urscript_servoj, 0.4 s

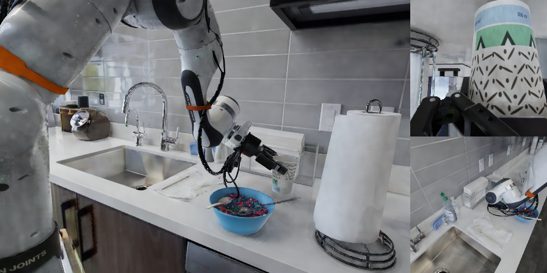R joints -1 36 15 -105 -93 117 135, 709 -28 106, 47 -75 -47, 85 53 0, 81. Camera 20 -437 370, 62 76 -21, 78 -63 3
servoj([-0.0115, 0.6250, 0.2583, -1.8394, -1.6182, 2.0444, 2.3503])
rq_move(20)

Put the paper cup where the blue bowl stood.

servoj([-0.0472, 0.6174, 0.2247, -1.8751, -1.6780, 2.1164, 2.3733])
